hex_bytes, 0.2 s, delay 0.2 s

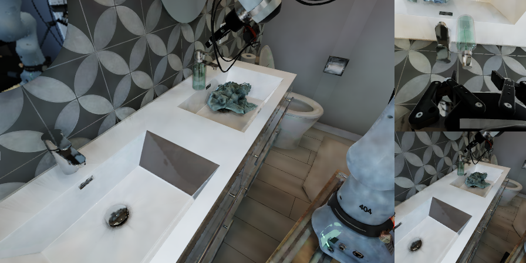R 60 289 920, -63 71 32, -47 -1 -88, 75. Camera 647, 0 65 76, 100 0 0

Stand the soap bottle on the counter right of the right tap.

7F87FE930800800800265
